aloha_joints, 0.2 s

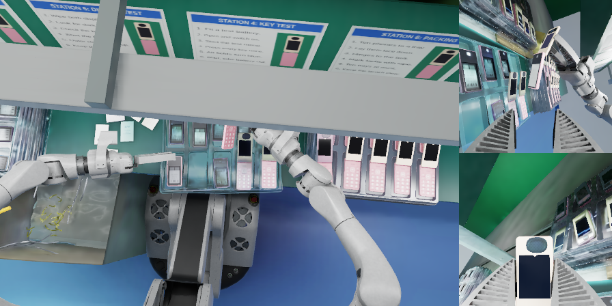R joints 6 -71 -122 -100 131 -1 17, 680 -145 205, 69 65 -31, 25 -62 -75, 51. L joints -25 65 148 -97 -134 26 -42, 492 71 194, 23 -93 -30, -17 -34 92, 54. Camera 346 -137 1328, 15 2 -99, 9 -100 0
[-0.433, 1.129, 2.585, -1.697, -2.341, 0.446, -0.740, 0.45, 0.113, -1.232, -2.123, -1.740, 2.282, -0.014, 0.296, 0.42]

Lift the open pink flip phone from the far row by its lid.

[-0.243, 1.009, 2.524, -1.520, -2.341, 0.440, -1.000, 0.45, 0.047, -1.224, -2.118, -1.698, 2.373, -0.048, 0.460, 0.37]
